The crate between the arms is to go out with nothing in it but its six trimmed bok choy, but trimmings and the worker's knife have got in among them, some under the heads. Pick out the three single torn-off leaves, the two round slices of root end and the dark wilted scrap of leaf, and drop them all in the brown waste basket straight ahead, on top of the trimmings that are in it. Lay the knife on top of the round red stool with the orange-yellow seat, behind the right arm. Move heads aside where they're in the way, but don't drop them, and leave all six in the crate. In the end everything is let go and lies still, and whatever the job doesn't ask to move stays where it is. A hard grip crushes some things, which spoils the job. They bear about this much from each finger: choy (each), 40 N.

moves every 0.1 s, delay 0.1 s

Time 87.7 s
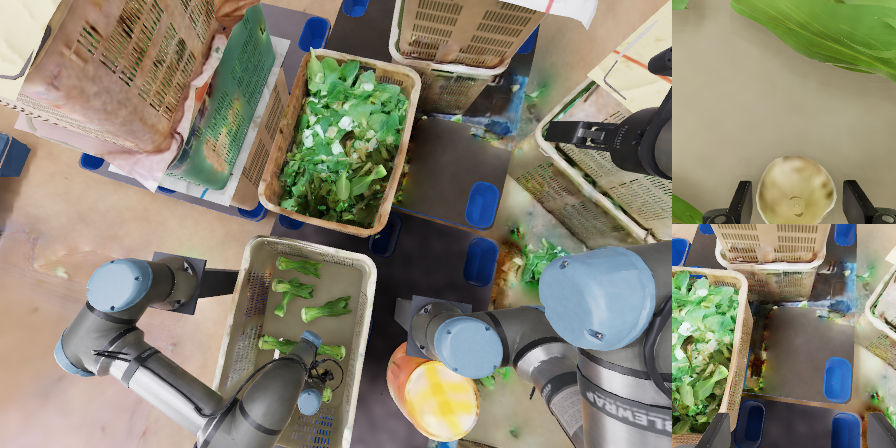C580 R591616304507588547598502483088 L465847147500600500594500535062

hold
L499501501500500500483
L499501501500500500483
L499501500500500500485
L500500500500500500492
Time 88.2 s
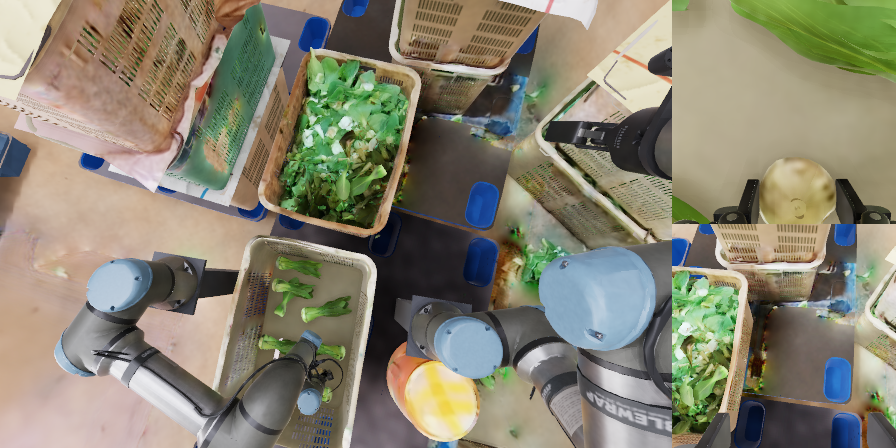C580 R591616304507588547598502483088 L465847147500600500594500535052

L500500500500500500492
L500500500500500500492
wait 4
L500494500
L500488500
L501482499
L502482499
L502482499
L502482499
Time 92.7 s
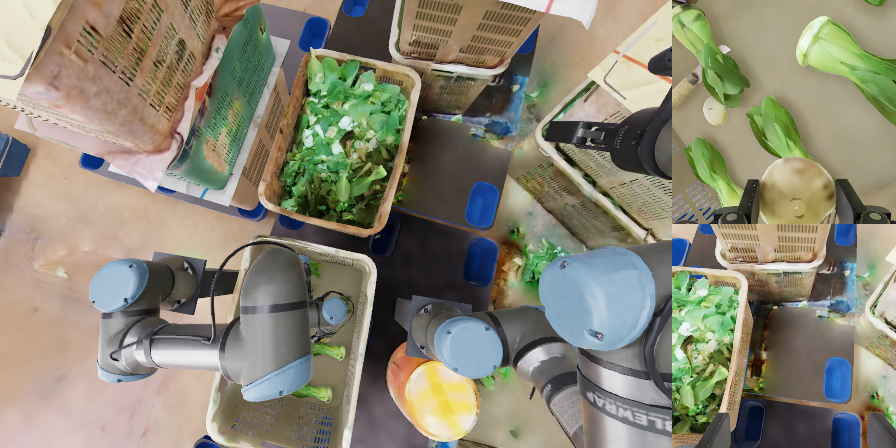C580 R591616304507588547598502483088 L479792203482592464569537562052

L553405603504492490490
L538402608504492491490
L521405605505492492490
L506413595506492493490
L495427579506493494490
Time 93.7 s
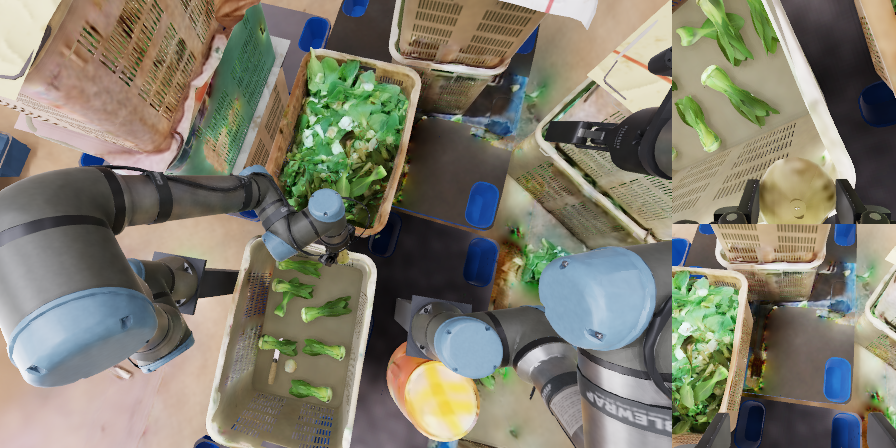C580 R591616304507588547598502483088 L493734266505596474562517577052

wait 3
L504504513501500500490
L511515549504499499490
L518531598508499499490
L514547642511498500490
L507534600508499501490
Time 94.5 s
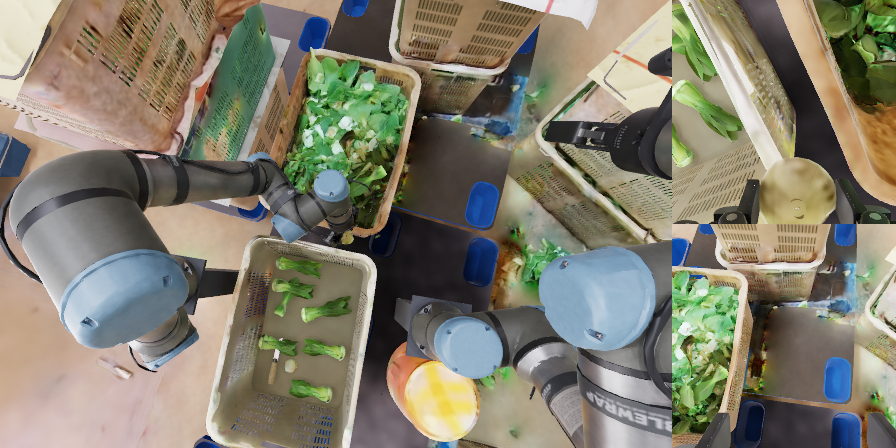C580 R591616304507588547598502483088 L497743296506598483561510579052

L494541610508498502490
L481550624510498503490
L482544610508498502490
L473542592507499503490
L469538581506499503490
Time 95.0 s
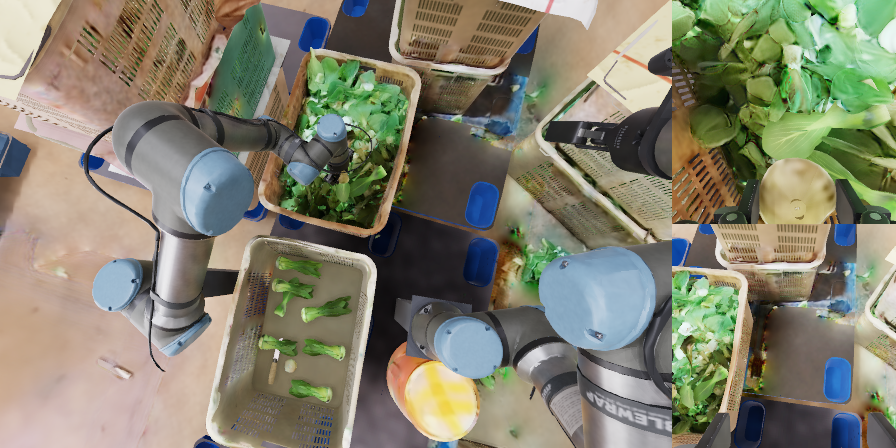C580 R591616304507588547598502483088 L492761342503600495559503581052

L467540582506499503490
L483519535
L496506508
hold
hold
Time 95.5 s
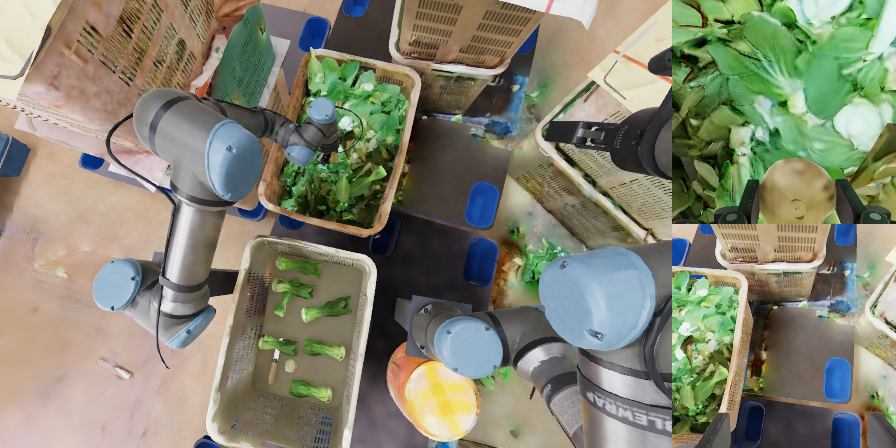C580 R591616304507588547598502483088 L483770362500600500558500581052

hold
L500499500500500500514
L500498500500500501513
L500493500500500501513
L501489500
L502490500
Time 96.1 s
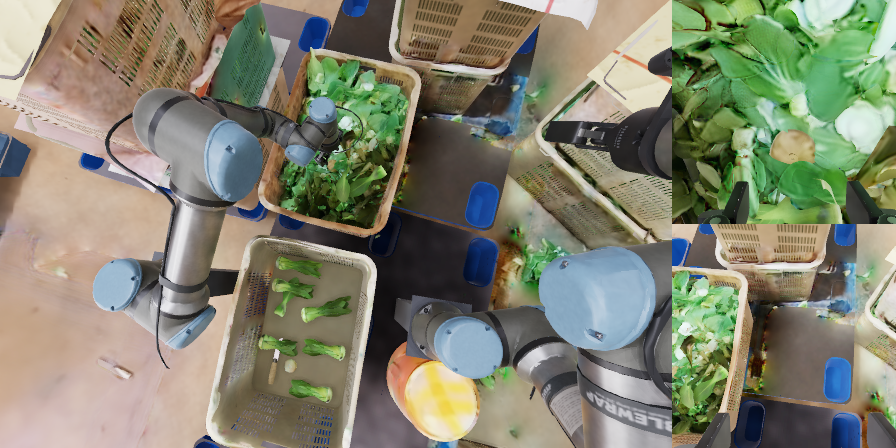C580 R591616304507588547598502483088 L483769363499600500558500582065

L502496499
L502499499
L502499499
L502499499
L502499499
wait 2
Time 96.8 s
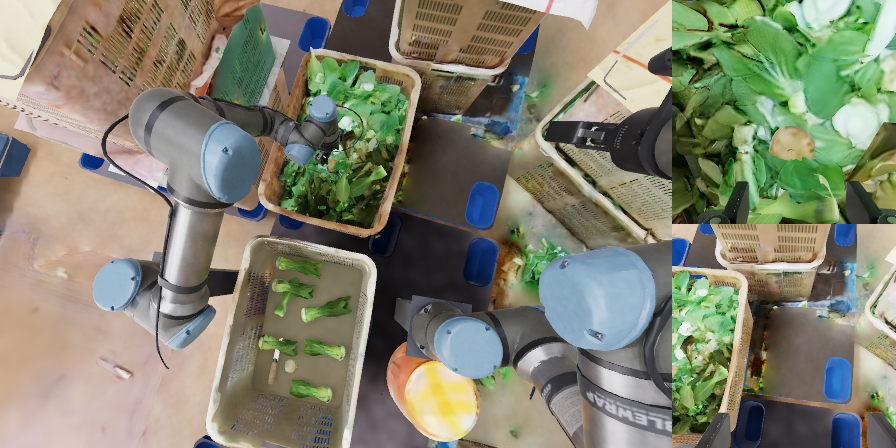C580 R591616304507588547598502483088 L483768362499600500558500581065

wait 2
L507495487499500499500
L524485452498500498500
L541472402496501496500
L548461357494501496500
L530472398495501497500
L520471385494501498500
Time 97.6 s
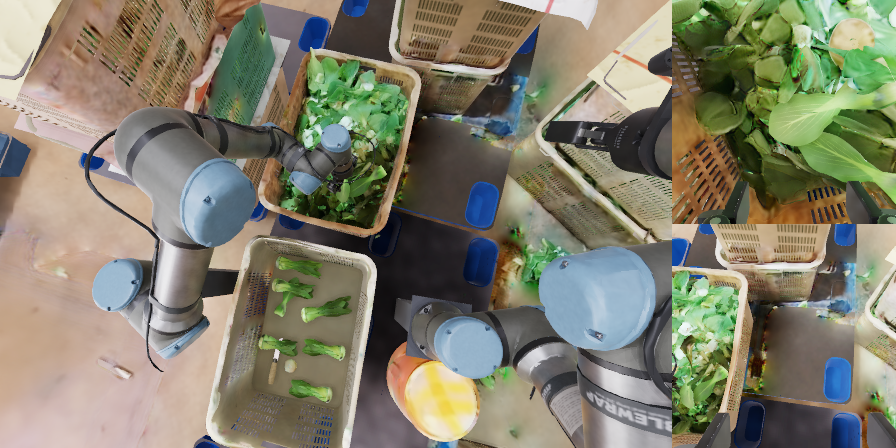C580 R591616304507588547598502483088 L499756321504600494559503581065

L508470369493501498500
L506473385494501498500
L494478401495500499500
L487482411495500500500
L484482409495501501500
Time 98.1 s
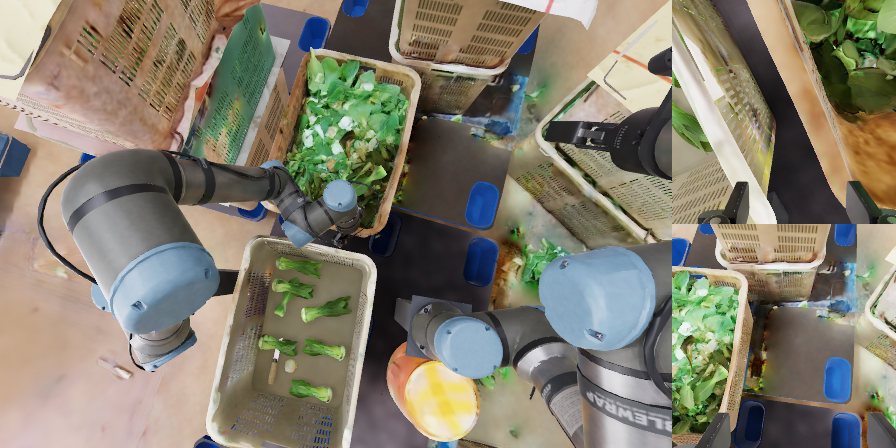C580 R591616304507588547598502483088 L499745272506599485560509580065

L492492462
L497499491
hold
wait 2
L500506493
L502521475498499501500
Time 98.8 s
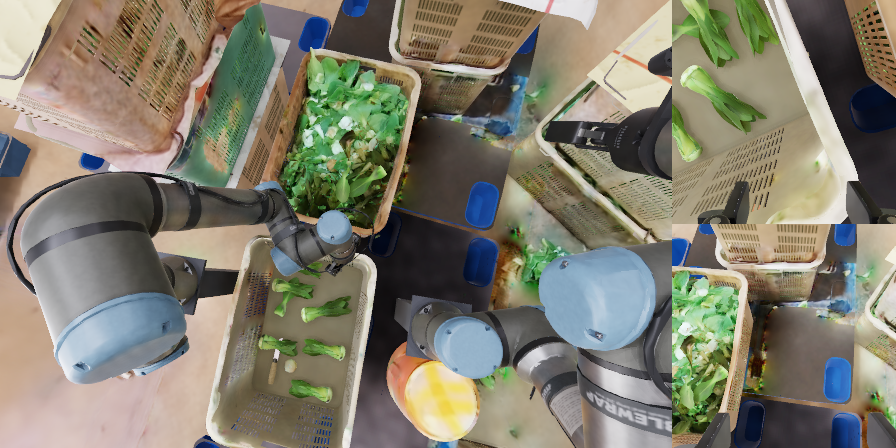C580 R591616304507588547598502483088 L497743262505598483560511579065

L502544447497499504500
L496567419496499507500
L485584398496499509500
L467596384496498510500
L473564423497499507500
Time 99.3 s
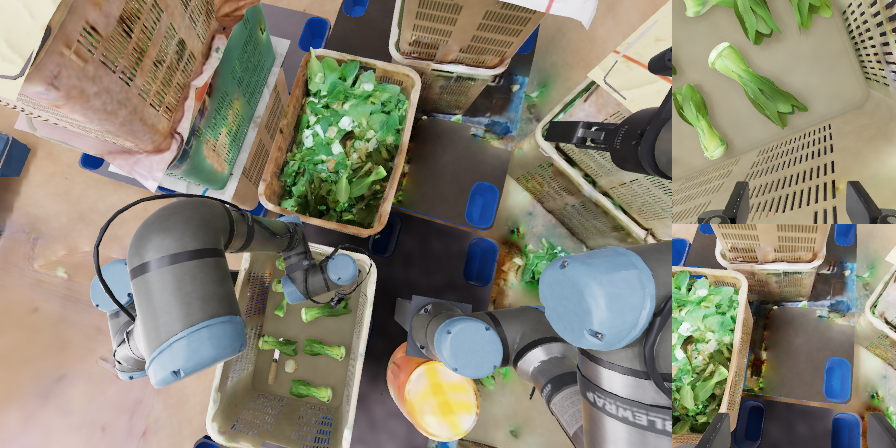C580 R591616304507588547598502483088 L493773225496597477557521580065

L458566423498499508500
L440573418499499509500
L444564428500499508500
L437558440500499508500
L427558445501499508500
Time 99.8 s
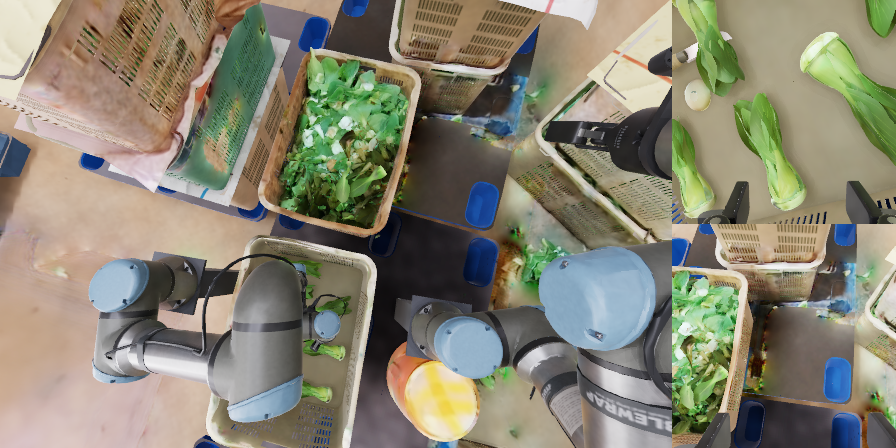C580 R591616304507588547598502483088 L472800194485596476553529580065

L402571436502499510500
L419552458502499508500
L447532477501499505500
L476514491
L494504498
